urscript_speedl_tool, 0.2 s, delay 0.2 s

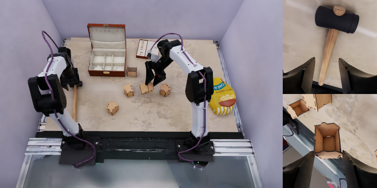R 64 827 507, -58 79 -21, 74 62 25, 53. L -383 884 507, -18 98 11, 95 14 29, 45. Camera 960, 2 88 47, 100 -2 0

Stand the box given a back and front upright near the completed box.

speedl(in_tool([0.117, 0.091, -0.038, 0.33, 0.61, -1.22]), a=5) # right
rq_move(221) # right
speedl(in_tool([0.000, 0.000, 0.000, 0.00, 0.00, 0.00]), a=5) # left
rq_move(121) # left
